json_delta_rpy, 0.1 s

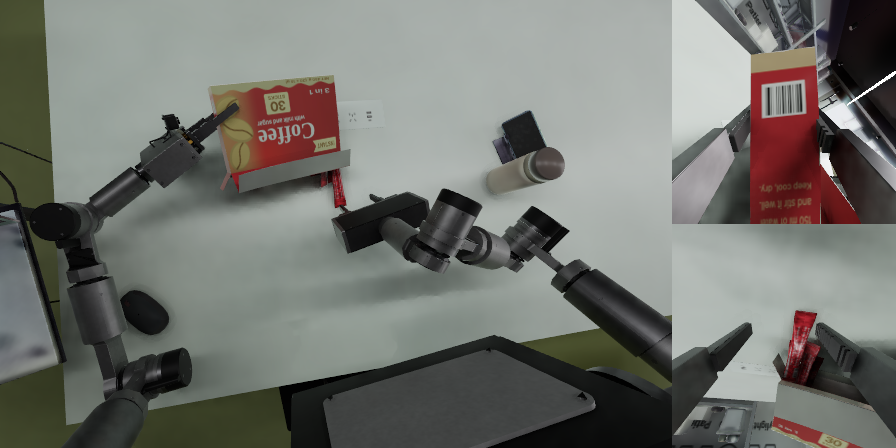R 420 -56 51, 40 3 -92, -13 99 -3, 66. L 629 166 146, 51 -86 -3, -48 -31 82, 45. Base. Camera 342 104 723, 6 -15 -99, -22 -97 13

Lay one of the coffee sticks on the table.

{"right": {"position": {"x": -0.9, "y": 2.5, "z": -1.2}, "rotation": {"roll": -0.2, "pitch": 0.1, "yaw": -0.3}}, "left": {"grip": 0.42}}
